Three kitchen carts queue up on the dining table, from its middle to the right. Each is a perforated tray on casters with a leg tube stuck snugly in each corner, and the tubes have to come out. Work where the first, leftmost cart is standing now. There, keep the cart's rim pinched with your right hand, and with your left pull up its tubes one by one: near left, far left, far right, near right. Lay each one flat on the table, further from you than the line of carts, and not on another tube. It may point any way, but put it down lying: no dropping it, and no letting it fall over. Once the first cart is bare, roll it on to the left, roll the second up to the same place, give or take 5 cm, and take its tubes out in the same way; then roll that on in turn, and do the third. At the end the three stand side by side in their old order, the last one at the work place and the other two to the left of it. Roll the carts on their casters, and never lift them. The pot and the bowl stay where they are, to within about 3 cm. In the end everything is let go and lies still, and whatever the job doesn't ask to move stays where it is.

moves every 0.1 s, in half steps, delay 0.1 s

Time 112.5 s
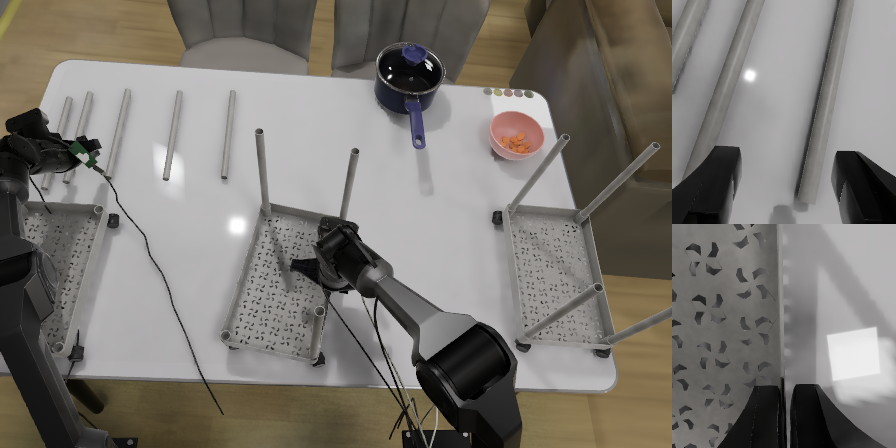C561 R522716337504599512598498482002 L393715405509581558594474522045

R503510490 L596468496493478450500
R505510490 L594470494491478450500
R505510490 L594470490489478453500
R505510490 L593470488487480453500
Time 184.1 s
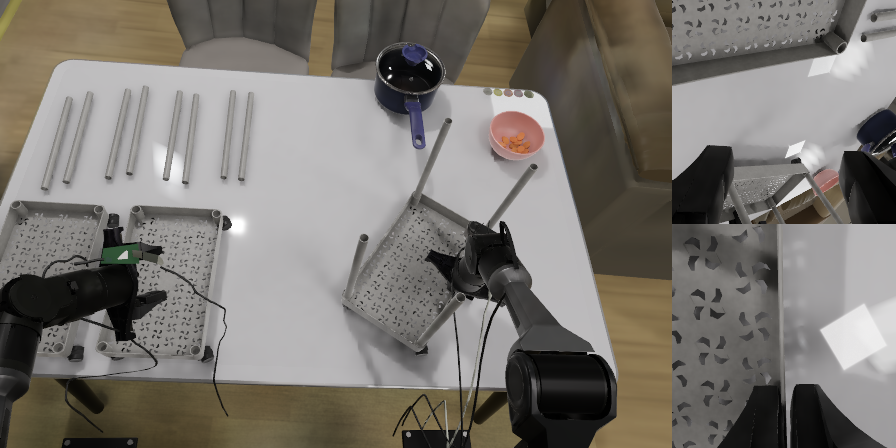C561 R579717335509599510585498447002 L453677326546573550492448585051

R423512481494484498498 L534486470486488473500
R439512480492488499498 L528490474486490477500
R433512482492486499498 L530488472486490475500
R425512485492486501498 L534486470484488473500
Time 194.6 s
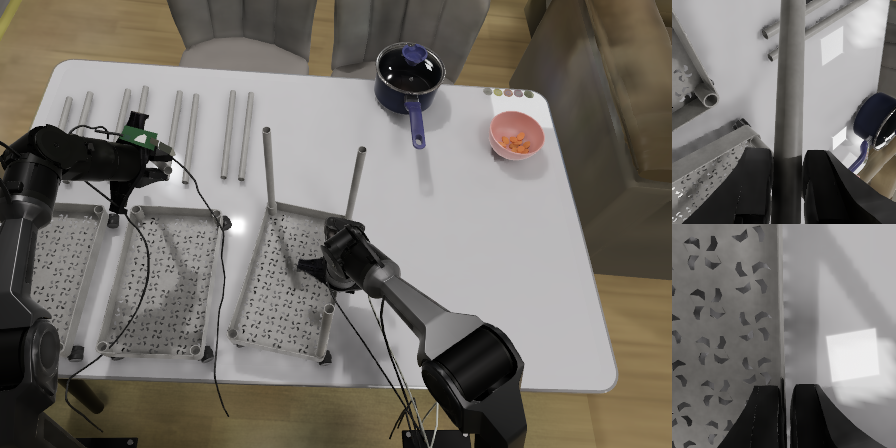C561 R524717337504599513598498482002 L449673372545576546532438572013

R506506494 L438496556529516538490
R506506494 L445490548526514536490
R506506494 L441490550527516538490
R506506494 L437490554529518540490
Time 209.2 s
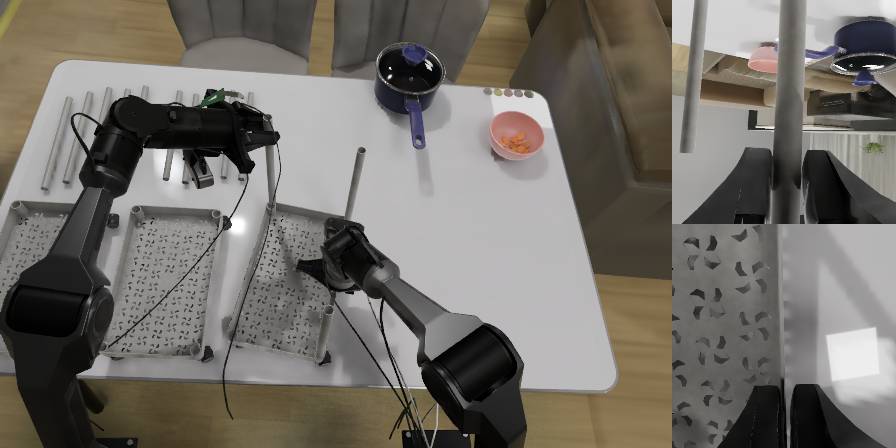C561 R524717336504599512598498482002 L494653380582544537460498592013

R508506495
R508506495
R508506495
R508506495 L489498511513504509490
R508506495 L479498521525506518490
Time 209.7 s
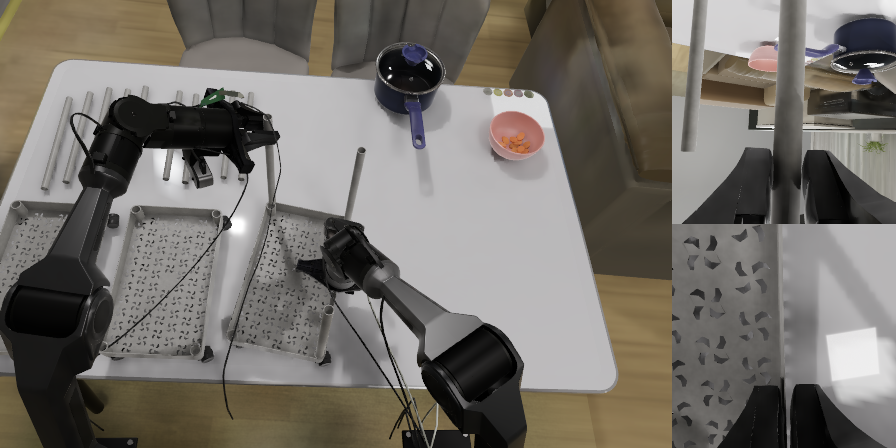C561 R524717336504599512598498482002 L494653380582543537460496592013

R508506495 L470518530534510528490
R508506495 L464544538532510534490
R508506495 L459566545531510538490
R508506495 L455574549529510540490
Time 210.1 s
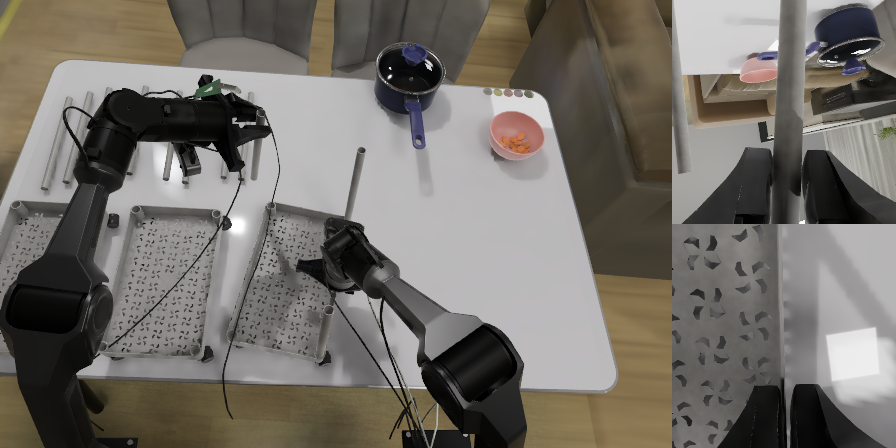C561 R524717336504599512598498482002 L490654383578548540469474591013

R508506495 L451574551529512542490
R508506495 L447574552529512542490
R508506495 L447572550527512542490
R508506495 L445570546527514542490
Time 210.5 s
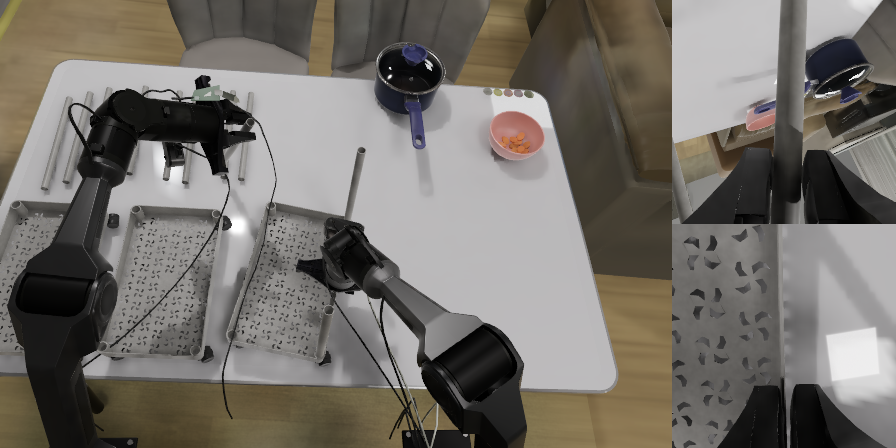C561 R524717336504599512598498482002 L483666389570558541485456588013

R508506495 L445564546527514544490
R508506495 L443560544529516544490
R508506495 L443556542529516544490
R508506495 L441554542529518544490
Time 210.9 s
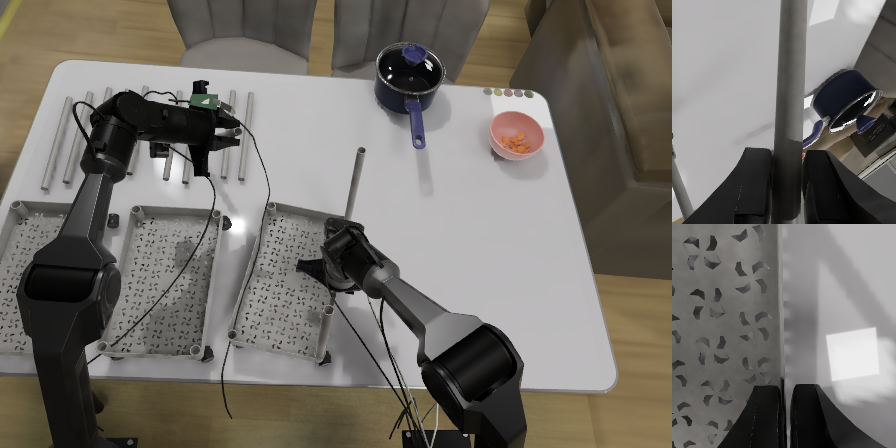C561 R524717336504599512598498482002 L476677394562567542505444582013

R508506495 L439552542527518544490
R508506495 L437550542527520546490
R508506495 L436548540527520546490
R508506495 L434546538525522546490
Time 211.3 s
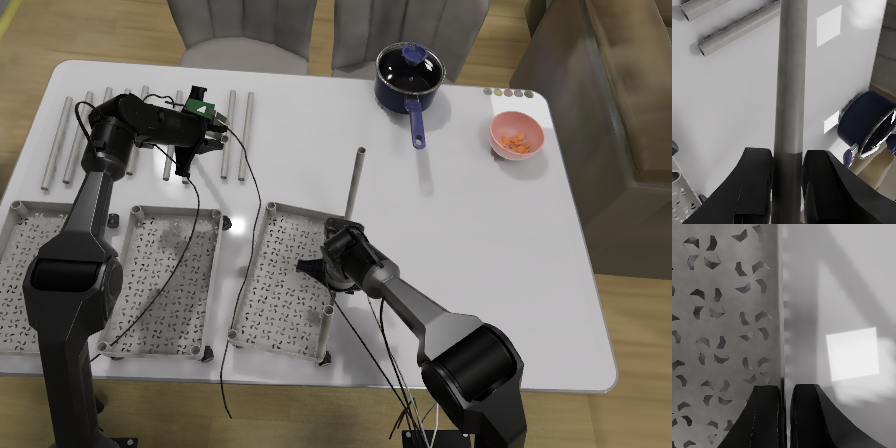C561 R524717336504599512598498482002 L468686398552574543528438573013

R508506495 L434542536525522548490
R508506495 L432540536525522548490
R508506495 L432540534523524549490
R508506495 L430538535523524549490
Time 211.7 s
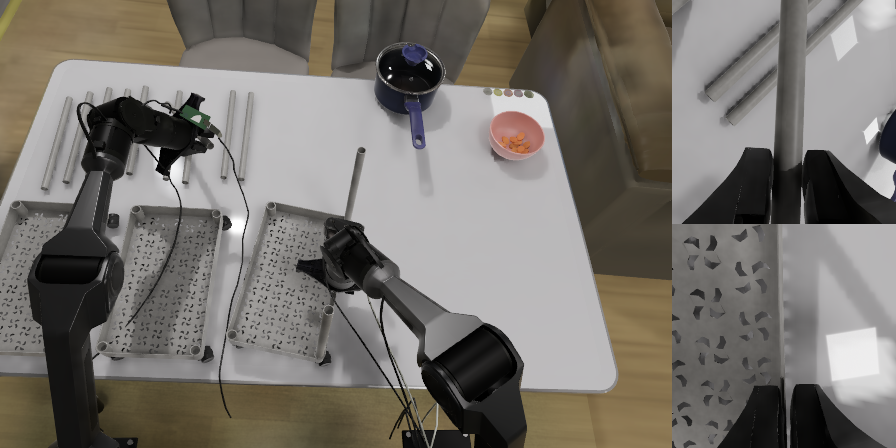C561 R524717336504599512598498482002 L459695402542580543552440561013

R508506495 L428536535521524549490
R508506495 L426534533521526551490
R508506495 L424532533521526551490
R508506495 L424532531519528551490
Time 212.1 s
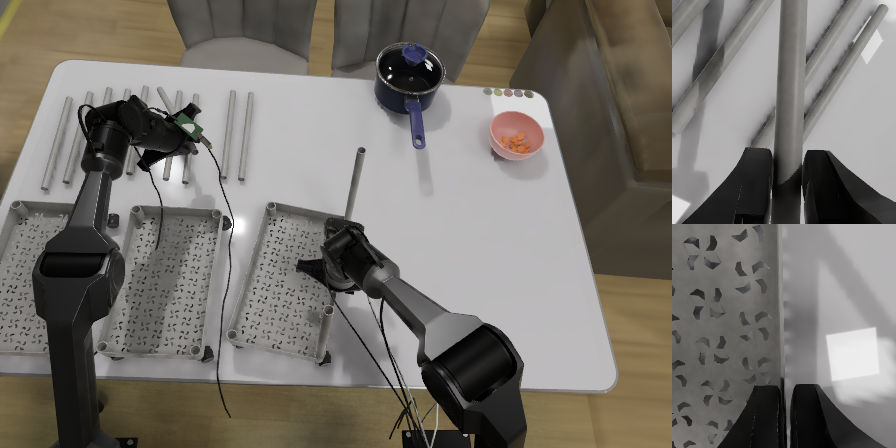C561 R524717336504599512598498482002 L449703405532584544572449546013

R508506495 L424528531519528551490
R508506495 L422526529517528553490
R508506495 L422524529517528553490
R508506495 L422522529515528553490
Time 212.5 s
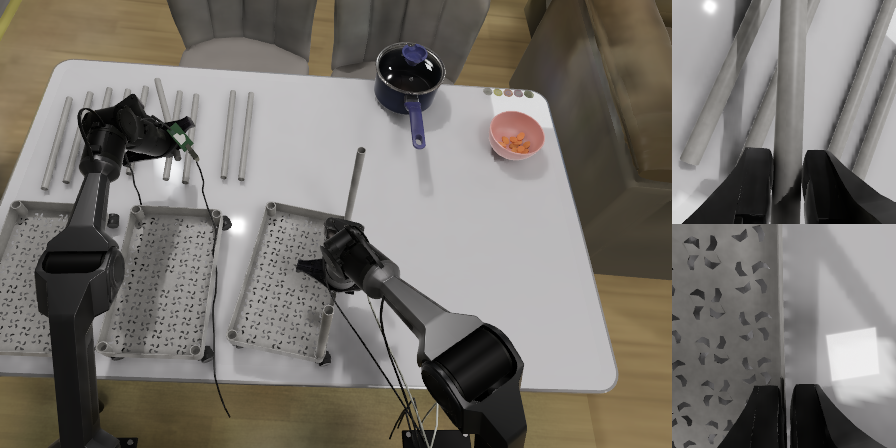C561 R524717336504599512598498482002 L439711407521588543589464530013

R508506495 L439508524515520539490
R508506495 L443504522512518537490
R508506495 L445500522512518535490
R508506495 L445500522512518535490
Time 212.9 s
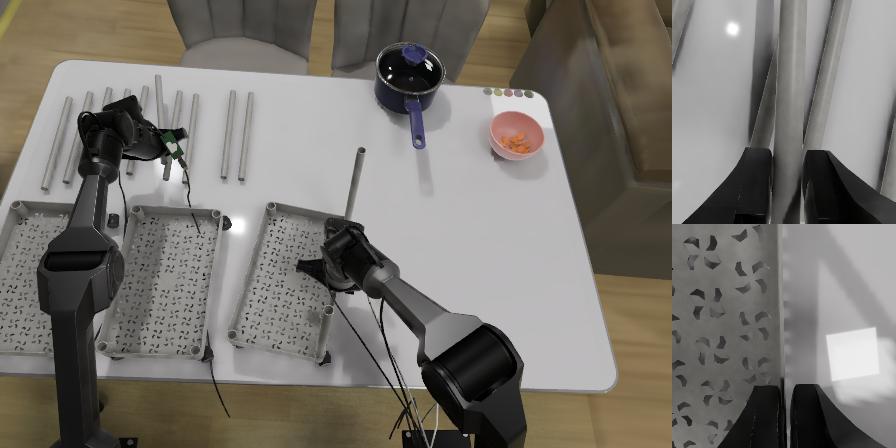C561 R524717336504599512598498482002 L432716409513589544596478516013

R508506495 L453498519510512531490
R508506495 L457494517510510527490
R508506495 L461492517510510527490
R508506495 L461490515510512527490
